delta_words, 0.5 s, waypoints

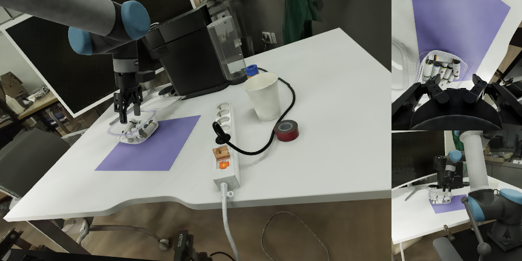R -354 268 670, -40 89 -20, -15 -28 -95, 85. Camera 361, -21 50 84, 92 39 0

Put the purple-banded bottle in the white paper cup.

R left 2 down 12 near 4 tipright 1 close 42
